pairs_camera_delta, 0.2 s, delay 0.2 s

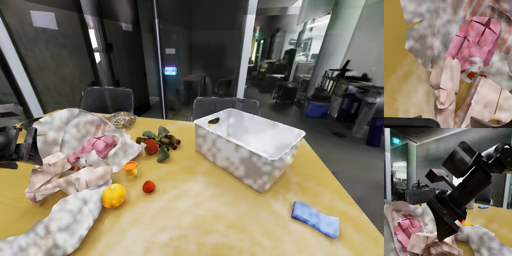R -509 114 483, -1 38 93, 99 -12 6, 72. Camera 454, 0 -90 -45

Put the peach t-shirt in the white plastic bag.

position x=-4 y=+7 z=+6 rotation rx=+0.1 ry=+6.6 rz=+8.1 grip=+2
